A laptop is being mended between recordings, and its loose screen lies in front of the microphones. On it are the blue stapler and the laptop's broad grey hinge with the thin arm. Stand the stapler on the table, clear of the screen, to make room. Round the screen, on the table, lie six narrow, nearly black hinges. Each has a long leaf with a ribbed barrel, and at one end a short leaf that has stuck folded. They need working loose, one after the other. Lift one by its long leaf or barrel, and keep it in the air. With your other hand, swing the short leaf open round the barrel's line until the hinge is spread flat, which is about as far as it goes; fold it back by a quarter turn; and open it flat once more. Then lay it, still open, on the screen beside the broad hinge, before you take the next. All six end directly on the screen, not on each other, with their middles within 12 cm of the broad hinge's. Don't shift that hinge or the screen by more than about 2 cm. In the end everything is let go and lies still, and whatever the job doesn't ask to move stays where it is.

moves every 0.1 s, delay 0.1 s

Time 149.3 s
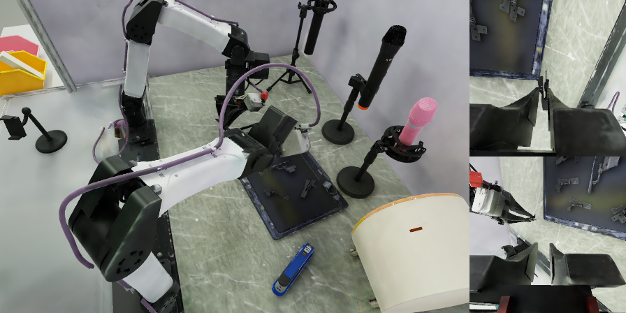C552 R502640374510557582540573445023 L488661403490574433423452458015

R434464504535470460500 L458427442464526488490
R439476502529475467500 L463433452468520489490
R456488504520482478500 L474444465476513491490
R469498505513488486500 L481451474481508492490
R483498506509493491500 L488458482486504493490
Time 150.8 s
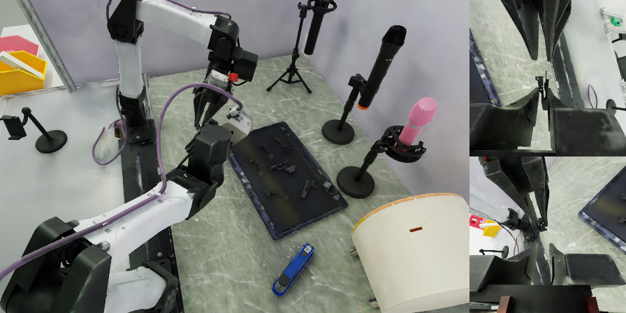C552 R477636375495527596577563486023 L475639385476548416411455500015

R499497500 L501504501
R500498500 L502504501
L502504501
L502504501
L501504501
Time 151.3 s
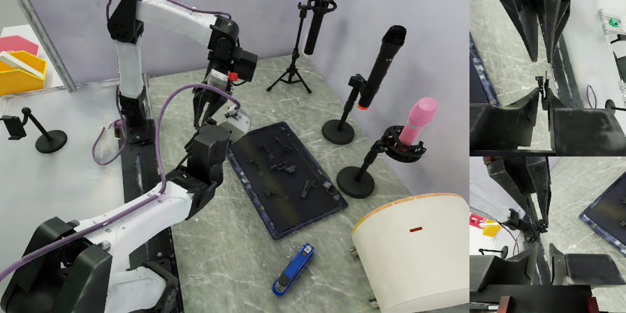C552 R477635375495526597578562488023 L475639385475547415411454501015

L501504501
L501504501
L501504501
L501503501
L501502501
L501502501
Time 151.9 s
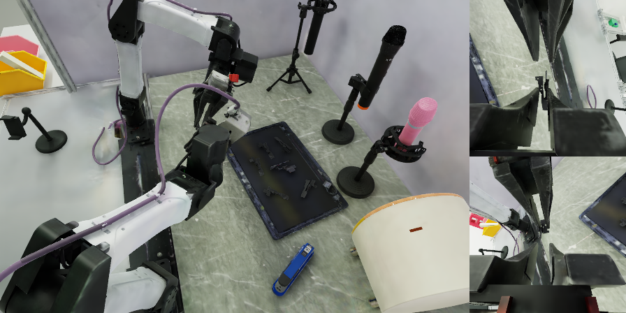C552 R477635375495525597578562488023 L475639385475547415411454501015

hold
hold
R501499501500499496500
R502498503501497491500
R500497508502495487500
R498495514503494486500
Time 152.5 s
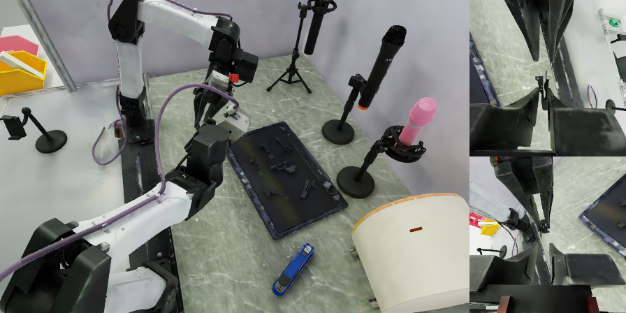C552 R477635375494525597581558489023 L475640385475547415411454501015

R496497517502494489500
R497498519502496492500
R500496515502498495500
R502494512503499496500
R504492509503500496500
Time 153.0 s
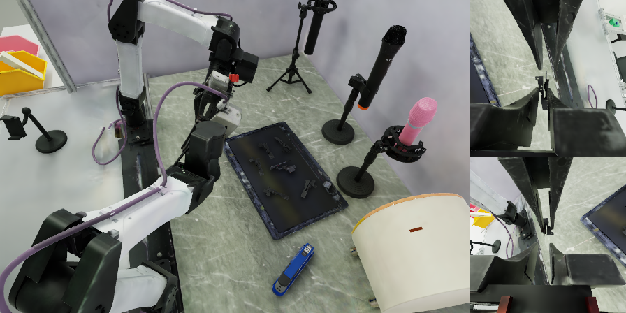C552 R473638378489527596585553494023 L475640385475547415411454501015

R505491509503500497500
R505492508502500497500
R504492508502500497500
R504492508502500497500
R503494506502500498500
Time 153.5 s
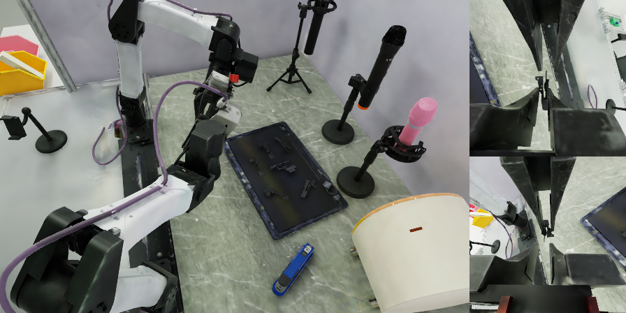C552 R474636379490526596585552495023 L475640385475547416411454501015

R502497504
R501499502
hold
hold
hold
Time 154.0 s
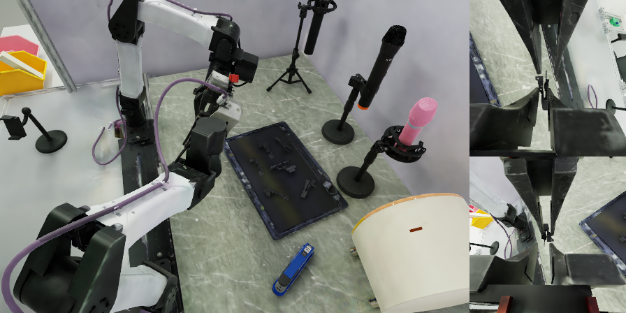C552 R475636380490525596586551496023 L475640385475547416411454501015

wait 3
R501498501501501501478
R502496502502502501478
R502498501502502501487
R500500500
R499499500503498495500
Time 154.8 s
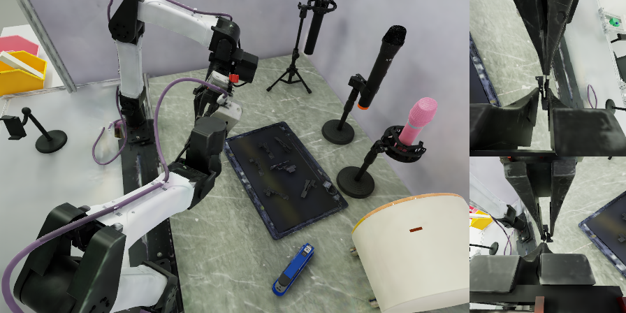C552 R475636381491525597586550495001 L475640385475547416411454501015

R498498500505495489500
R496498500508487475500
R495498500511481462500
R494500499514475451500
R493502498515471444500
R493505496516469440500
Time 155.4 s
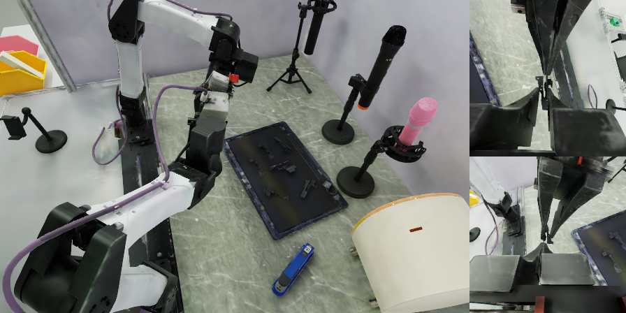C552 R474636381481522596598513517001 L475640386475548416411454500015

R492508495516467438500
R493510493515467438500
R493512492514466438500
R494511492512469442500 L500498499
R495510493511470446500 L500498499
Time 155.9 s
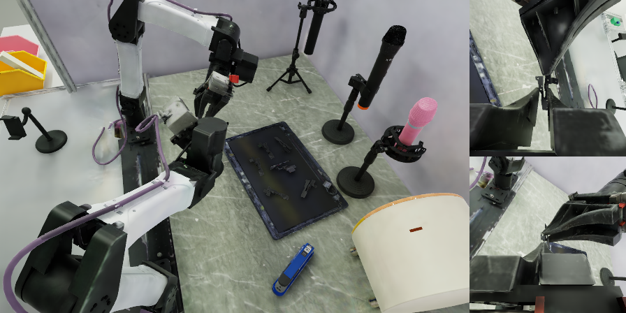C552 R473637380463526589567442545001 L475640386475548416411454500015

R496506495509476457500 L500498499
R498503497507482467500 L500498499
R498501498505488480500 L499498499
R499499498503492489500 L499498499
R500499499502496495500 L499498499
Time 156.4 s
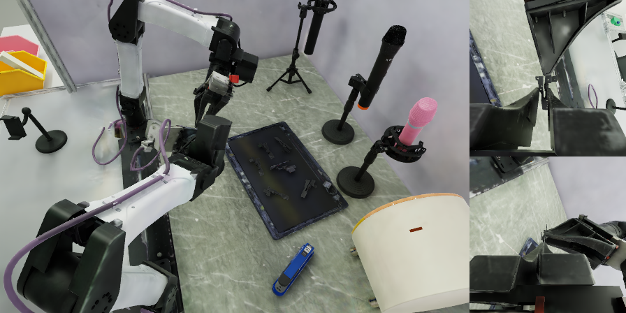C552 R472637380457535583530418549001 L475640386475548416411454500015

R500498499501497498500 L499498499
R501495501500501505500 L500498499
R503492502499504511500 L500498499
R503489504497511525500 L500498499
R505485505495517537500 L500498499
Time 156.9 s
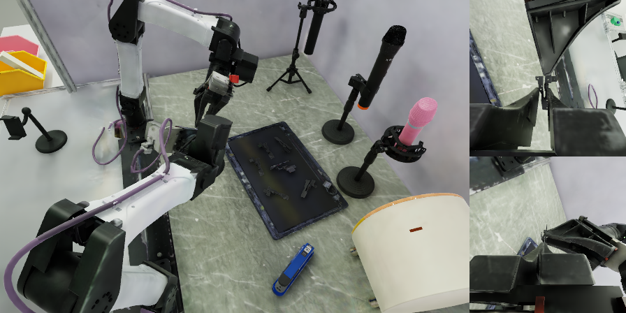C552 R472637380457535583531419550001 L475640386475548416411454500015

R505486505492523549500 L500498499
R507488504492527556500
R508491503491530560500 L501499499
R508494501490532563500 L502499498
R508496500488533564500 L502499498
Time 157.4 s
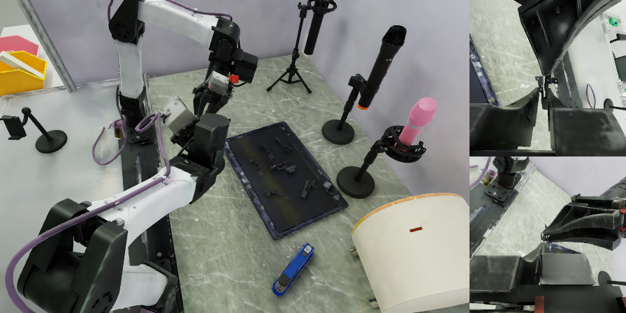C552 R472636381464525590580458543001 L475640386474548416412453500015

R508499499487533565500 L502499498
R507501498488531559500 L502499498
R506502497489528554500 L502499498
R505502497493522541500 L502499498
R503501497495516530500 L502499498
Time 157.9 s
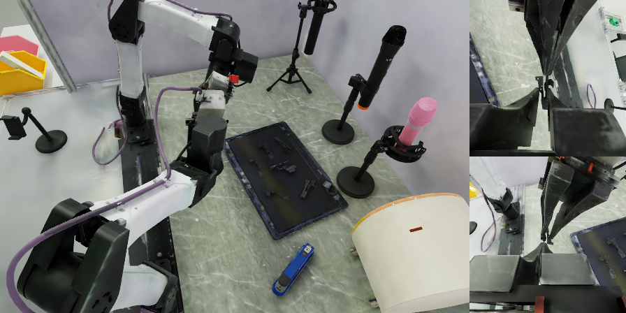C552 R474636381482522596596524512001 L475640386475548416412453500015

R502500497498511519500 L501499498
R501500497499507511500 L501498498
R501500497500504506500 L500498498
R500499497501503502500 L500498498
R499498497504498493500 L500498498
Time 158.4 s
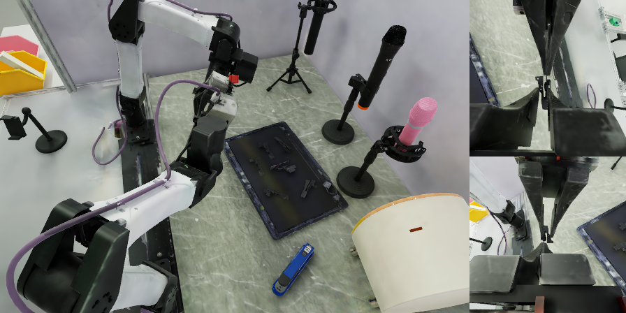C552 R474636381487523596591542502001 L475640386475548416412453500015

R498498497506494485500 L500498498
R496499497509486470500 L500498499
R494499497512479457500
R493501496514473447500 L500498499
R492504495514470441500
